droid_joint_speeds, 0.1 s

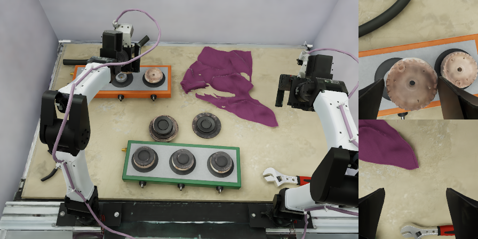R joints -8 82 68 -43 0 0, 337 -355 163, 54 -8 -84, -15 -99 0, 87. L joints -10 110 84 -10 -1 -1, 527 217 144, 79 -11 -60, -13 -99 1, 72. Camera -175 32 962, 49 -1 -87, 1 -100 1

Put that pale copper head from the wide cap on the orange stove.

[0.00, 0.00, 0.00, 0.00, 0.00, 0.00, 0.00, 0.27, -0.04, -0.06, -0.05, 0.01, 0.02, 0.37]
